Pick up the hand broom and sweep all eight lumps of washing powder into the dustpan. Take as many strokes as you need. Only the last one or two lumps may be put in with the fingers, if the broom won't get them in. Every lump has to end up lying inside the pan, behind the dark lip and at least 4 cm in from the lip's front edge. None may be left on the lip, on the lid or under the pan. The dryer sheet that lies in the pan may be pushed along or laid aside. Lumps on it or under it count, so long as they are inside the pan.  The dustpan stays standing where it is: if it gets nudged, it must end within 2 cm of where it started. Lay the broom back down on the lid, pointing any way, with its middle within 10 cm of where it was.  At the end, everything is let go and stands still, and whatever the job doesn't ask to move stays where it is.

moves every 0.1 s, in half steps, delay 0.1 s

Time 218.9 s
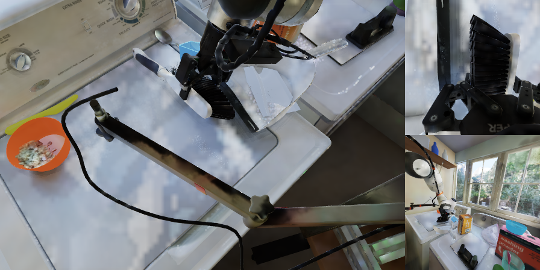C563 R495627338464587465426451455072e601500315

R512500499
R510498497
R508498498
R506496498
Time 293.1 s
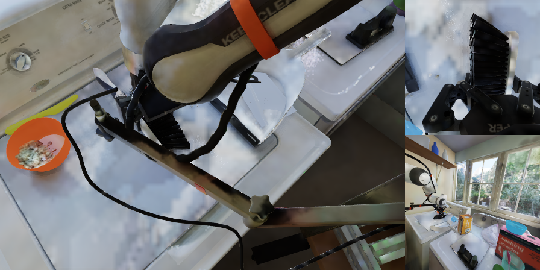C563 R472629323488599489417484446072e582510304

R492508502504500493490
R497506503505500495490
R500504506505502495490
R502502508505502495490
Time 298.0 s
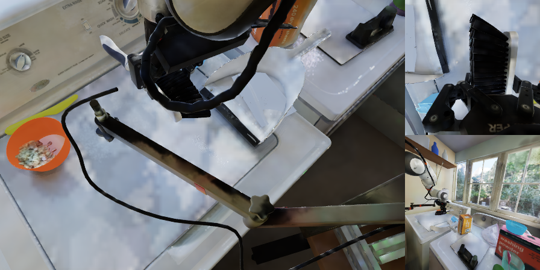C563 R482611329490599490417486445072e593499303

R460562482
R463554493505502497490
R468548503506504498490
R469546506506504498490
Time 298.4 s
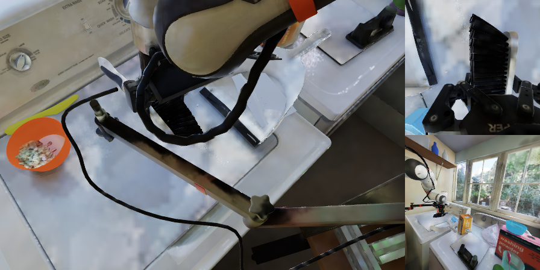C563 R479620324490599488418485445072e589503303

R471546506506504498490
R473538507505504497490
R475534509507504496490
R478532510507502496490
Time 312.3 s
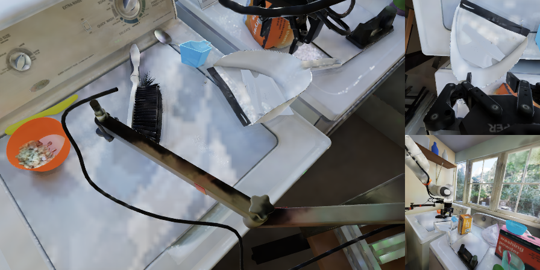C563 R541602355505600498432505573068e621482290

R562496514493522504493
R566496513492524502493
R571496516492526502494
R557494512493522504500
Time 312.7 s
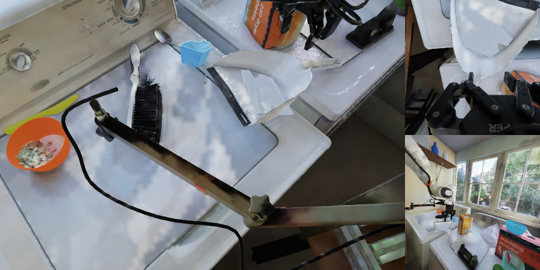C563 R552603360507600495441508580061e624481290

R550494509493520504493
R541492506493518504493
R536492503495516503494
R530490502495514503500
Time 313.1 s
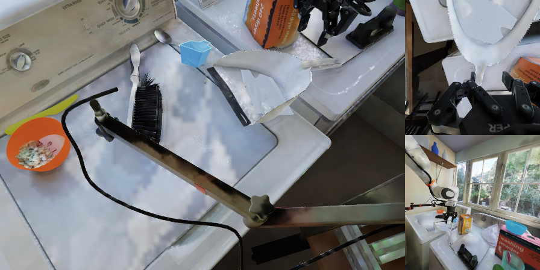C563 R561605363507600493449509585054e627481290

R525490500495512503500
R518488499495510503500
R516488498495510503500
R514488496495508503500
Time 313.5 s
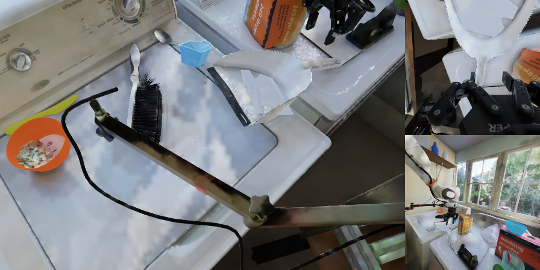C563 R565605365507599492454510588054e628481290

R514488496495508503500
R514488496495508503500
R511486493495506503500
R504486491495504503500
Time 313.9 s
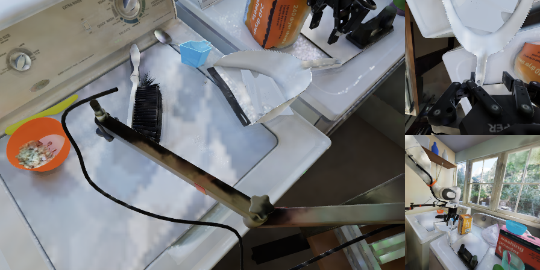C563 R568606366507599492456511589054e628481290

R501484489495504505500
R499484488495502505500
R497484488495502505500
R497484488495502505500
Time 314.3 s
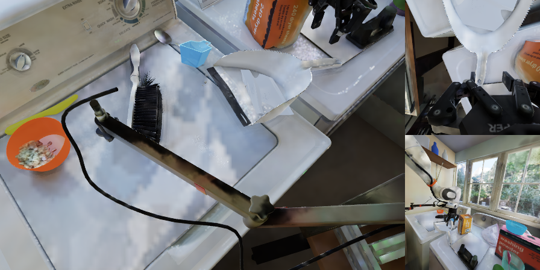C563 R568606366507599491457511590054e628481290

R497486490
R500490492
R500494494
R501498496
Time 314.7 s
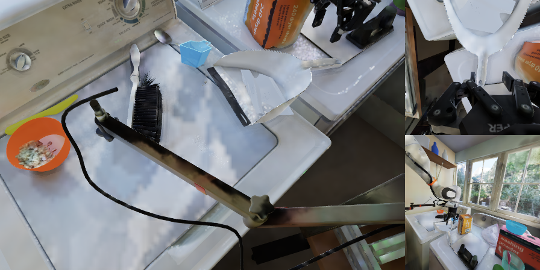C563 R568604366505599490459511590054e629480289

hold
hold
hold
hold
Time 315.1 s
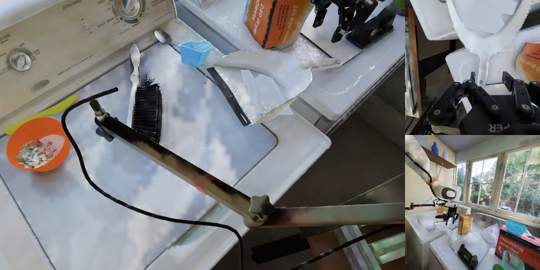C563 R568604365505599489458512590054e630480289

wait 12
R500526500
R501550498
R501572496500500500495
R501586496502500499495
R499588498502500501494
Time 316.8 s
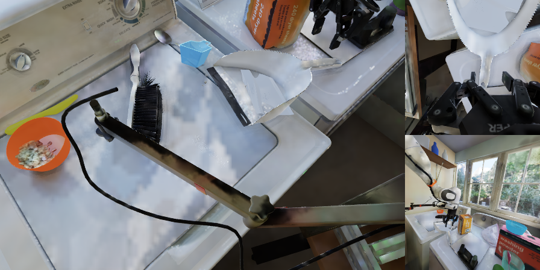C563 R569609364506599488458513590051e628481291

R498582499
R496562501
R496550501
R494540502
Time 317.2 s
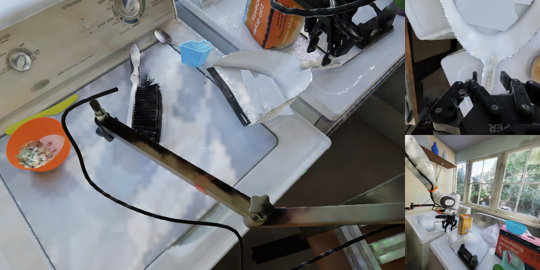C563 R570620363506599487458514590047e623483295

R494528502
R494526502
R494526502
R494526502
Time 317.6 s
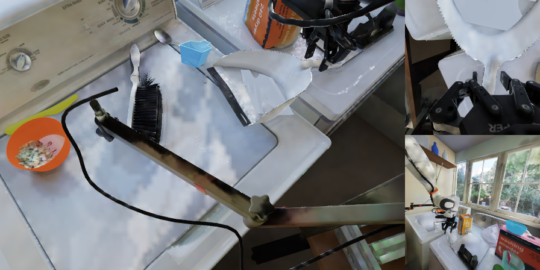C563 R570624362506599487458514590047e621484297

R494526502
R495526503
R495526503
R495524503
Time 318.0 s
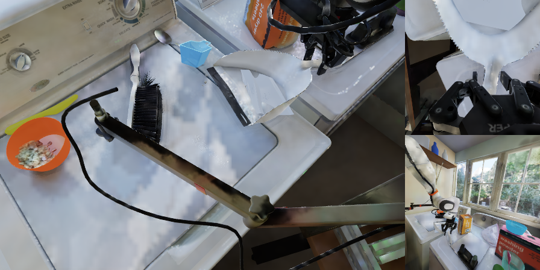C563 R570627362506599487458514590047e620484298

R495518503
R495512503
R495506503
R495504503
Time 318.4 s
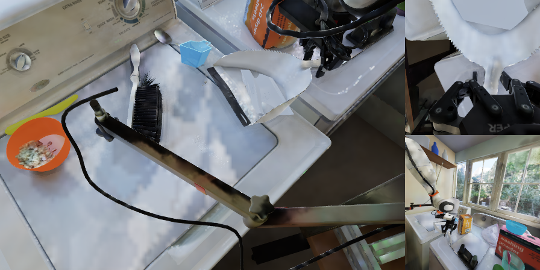C563 R570629362506599488458514590047e619485299

R496504501
hold
hold
hold
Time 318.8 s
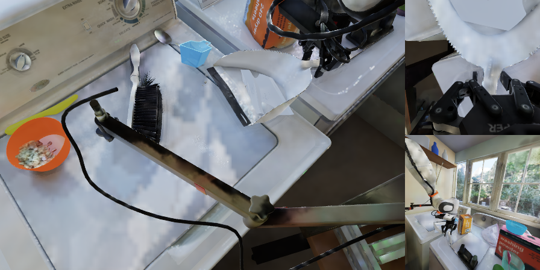C563 R570630362505599489458512590047e618485299

R498498499500500500460
R498498501500500500460
R498498501500500500460
R498498501500500500465
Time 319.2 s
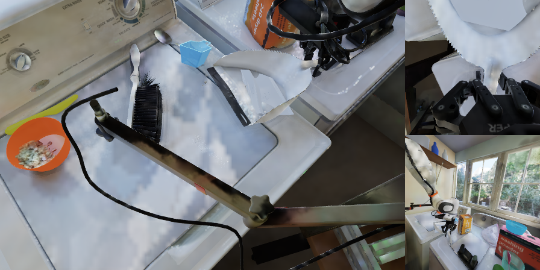C563 R570630362505599489458512590031e618485299

R500498500500500500473
R500498500500500500474
R500498500500500500474
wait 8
R499492502505498495490
R499484502510498489490
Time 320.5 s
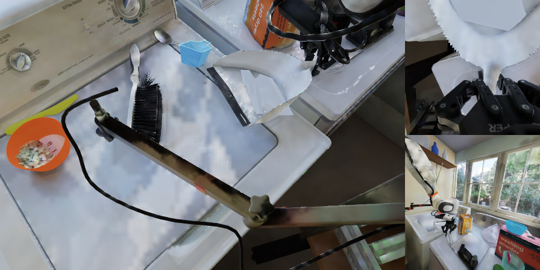C563 R569630362505599489458512590026e618485299

R497476505514496484490
R500470506518498481490
R502468506517498479490
R506468507517500479490
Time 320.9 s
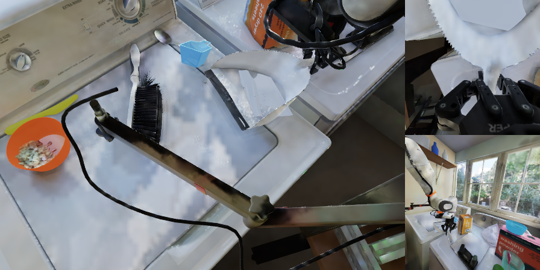C563 R568628363510599496455508589026e619484298

R508466508519500478490
R508466508519500478490
R509466510519500476490
R509464512519498476490
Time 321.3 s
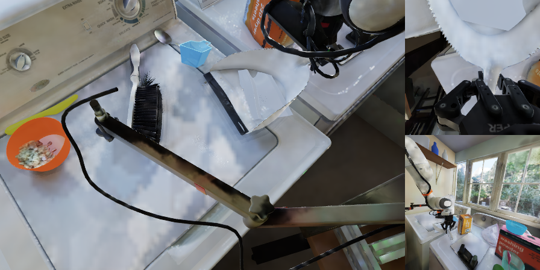C563 R567624363518598504454505589026e619484295

R508466514517498479490
R505468517518496481490
R501476520513492486490
R499482525510488489490
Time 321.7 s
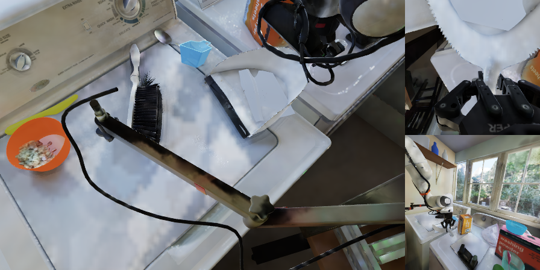C563 R567621364525596511452503588026e619483294

R497486528508486492490
R495488528506484492490
R491490527505480495490
R486494526505480495490
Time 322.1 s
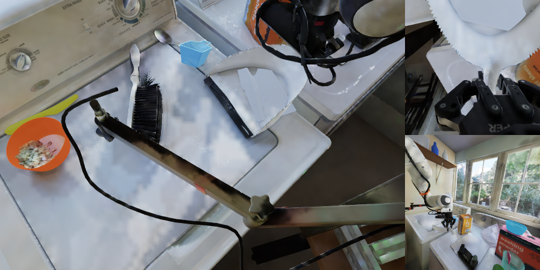C563 R566620366526596514447501585026e619483294

R481496522503478495490
R477498516503478495490
R475500509503482497490
R476502504505486497490
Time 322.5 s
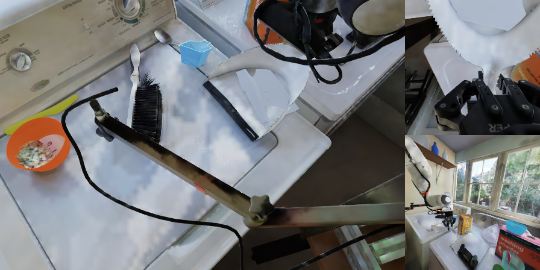C563 R564619367525595516440502580026e619483294

R483504505505490497490
R485504504505490497490
R486504502506492498490
R488504501506494498490
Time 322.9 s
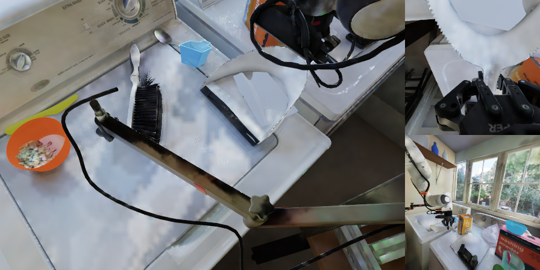C563 R562618365525595517437502578026e618483293

R491508505504494501490
R496510507
R500514508501496504490
R503516510
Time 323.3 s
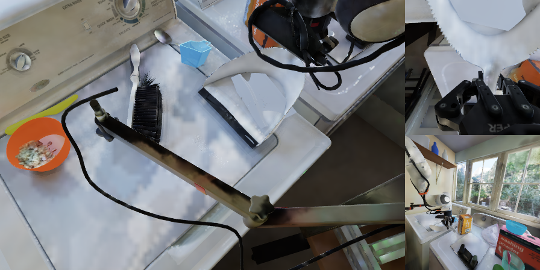C563 R560619364524595518436501577026e618483293

R505514509
R505512511
R503510512
R503508510
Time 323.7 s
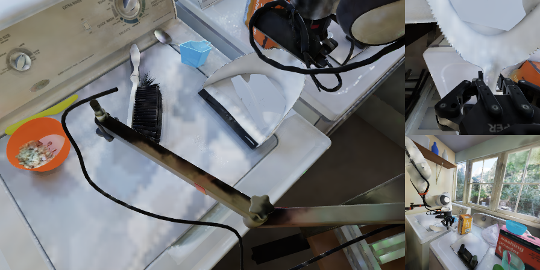C563 R560619364523596518436501576026e618483293

R503508510
R503508510
R505508509
R502506506
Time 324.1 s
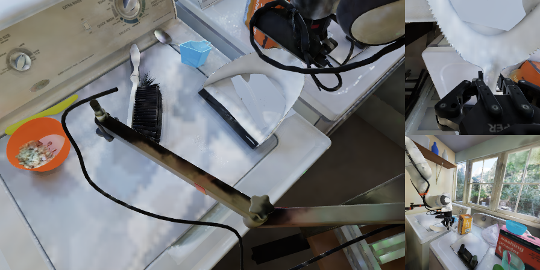C563 R561620365522596518435501576026e618484294

hold
hold
hold
hold
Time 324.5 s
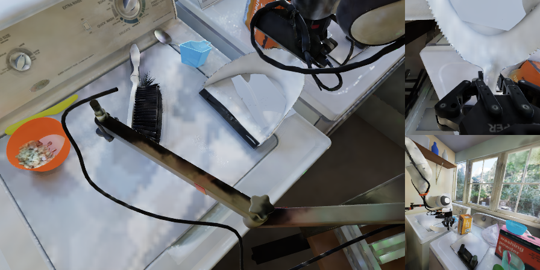C563 R561621366522596518435501576026e617484294

hold
hold
hold
R502500499500502500517
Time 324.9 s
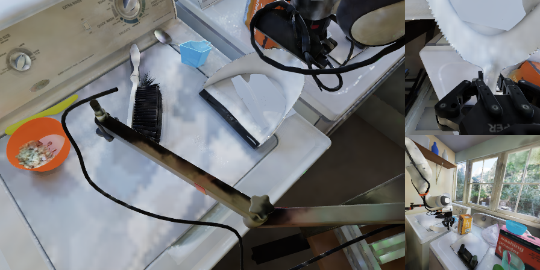C563 R560621366522596519434500575026e617484294

R502500499500502500517
R502500499500502500517
R502500499500502500512
hold
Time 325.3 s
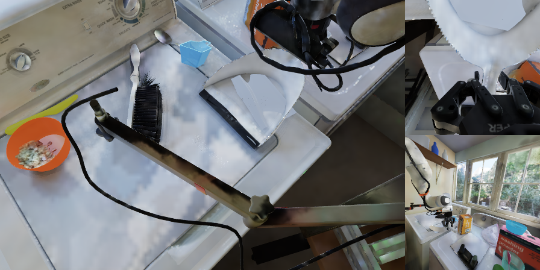C563 R560621366522596519434500575042e617484294

hold
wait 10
R492458492
R483416484
R463392477499494502500
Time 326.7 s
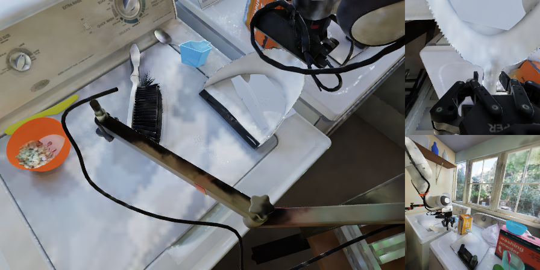C563 R560620366522596519435500576044e618483293

R446380467495490505500
R428406462489478507514
R416434458484468509514
R427462466483470507511
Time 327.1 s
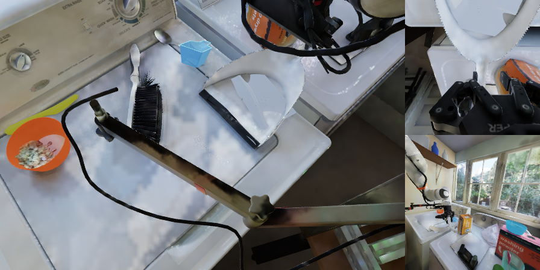C563 R553605363519596520431499572051e623481289

R423476469483468507513
R416480471483464507510
R420484474483468505510
R412486474483466507512
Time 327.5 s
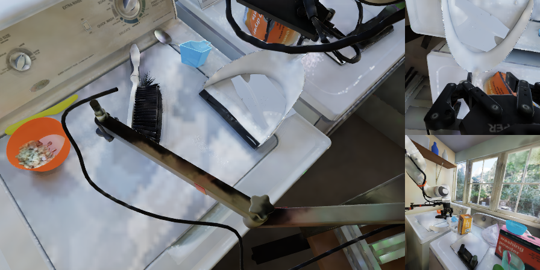C563 R542601358512598516421499561067e622481288

R406486474483464507509
R415488475483468507507
R410492474485468504506
R406494474485466504507
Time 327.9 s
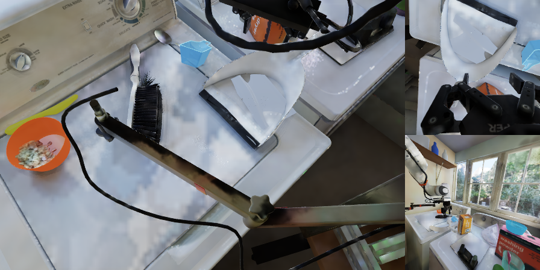C563 R531598354506599512412499548078e619482289

R410496474486470504506
R403502472486472502500
R401506471488472501500
R399510471489474499500
